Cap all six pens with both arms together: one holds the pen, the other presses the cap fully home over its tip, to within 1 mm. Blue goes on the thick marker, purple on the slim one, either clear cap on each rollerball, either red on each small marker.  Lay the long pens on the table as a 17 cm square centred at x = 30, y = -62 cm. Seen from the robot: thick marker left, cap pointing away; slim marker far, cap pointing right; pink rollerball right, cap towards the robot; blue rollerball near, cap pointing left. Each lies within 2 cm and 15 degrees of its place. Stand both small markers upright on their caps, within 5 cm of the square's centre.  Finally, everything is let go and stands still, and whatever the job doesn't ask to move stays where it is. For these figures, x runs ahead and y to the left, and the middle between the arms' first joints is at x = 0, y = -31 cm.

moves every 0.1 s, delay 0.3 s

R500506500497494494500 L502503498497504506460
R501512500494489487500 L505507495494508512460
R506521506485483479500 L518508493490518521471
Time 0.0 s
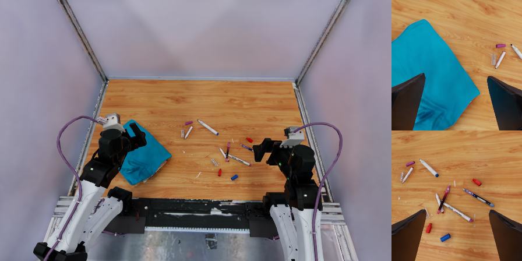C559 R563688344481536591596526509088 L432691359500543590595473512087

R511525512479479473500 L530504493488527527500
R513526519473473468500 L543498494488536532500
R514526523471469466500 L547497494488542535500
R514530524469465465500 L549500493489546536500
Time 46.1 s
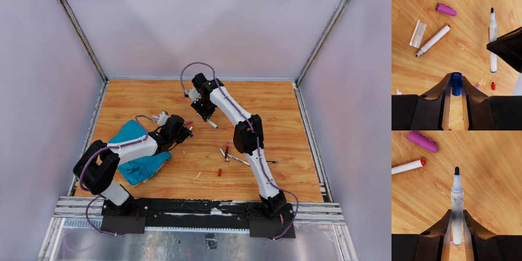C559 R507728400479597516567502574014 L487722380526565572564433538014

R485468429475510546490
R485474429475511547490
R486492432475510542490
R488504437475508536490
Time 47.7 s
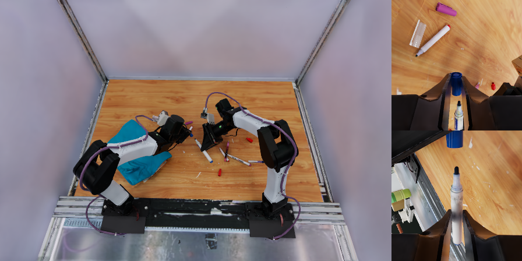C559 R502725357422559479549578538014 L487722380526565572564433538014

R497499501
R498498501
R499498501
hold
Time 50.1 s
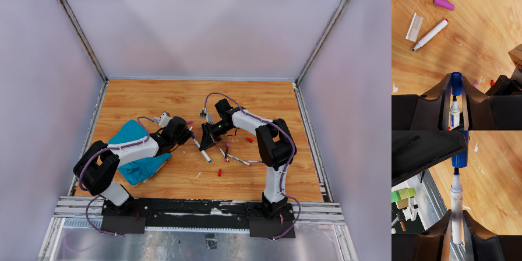C559 R500725357420555477545581537014 L489722378526564572564432537014

hold
hold
hold
L501500499
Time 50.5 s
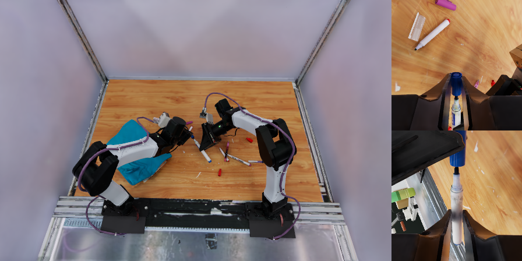C559 R500725357420555477545581537014 L488722378526565572564433538014

L501500497
L502500496
L502500495
L502500496
L502500496
L501500498
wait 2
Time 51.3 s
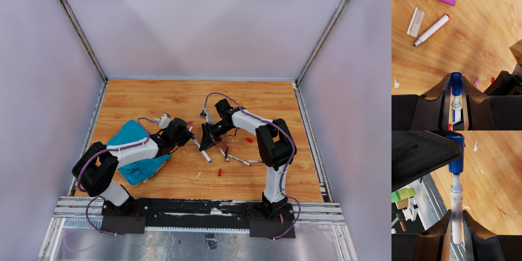C559 R500725357420555477546581536014 L489722376526565572564433537014

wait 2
L500500498
L502500497
L503501495
L504501494
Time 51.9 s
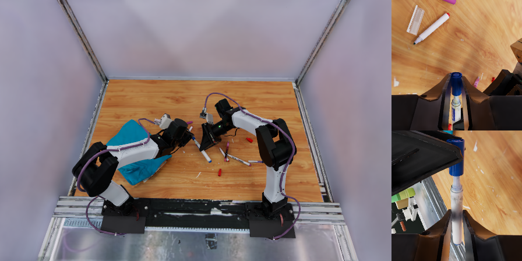C559 R500725357420555477546581536014 L489722376526565572564433537014

L503502493
L503502493
L503499495
L504497497501500499490
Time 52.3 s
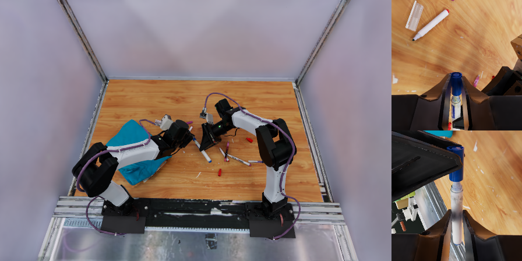C559 R500725357420555477546581536014 L491722375526565572564433537014

L502500497
L500503498500500500490
L500502498
L499500497
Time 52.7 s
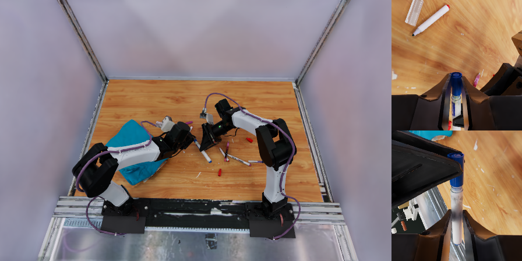C559 R501725357420555477546581536014 L491722373526565572564433537014

L502500498
R499500502 L504500498
R499500504503500501490 L505502495499502500490
R498499506504500501490 L506502492498504499490
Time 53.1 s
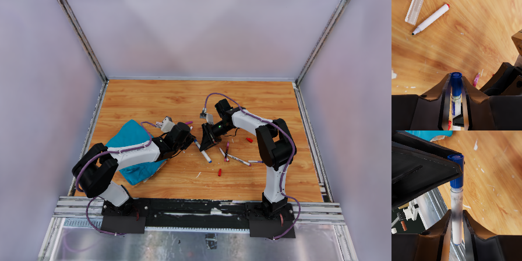C559 R501725357420555477546581536014 L492722373526564572563432537014

R498499508505500502490 L507503491497505499490
R497498509506501502490 L508504490496505499490
R497498509505501502490 L508504490497505499490
R497498509505501502490 L508504490497505499490
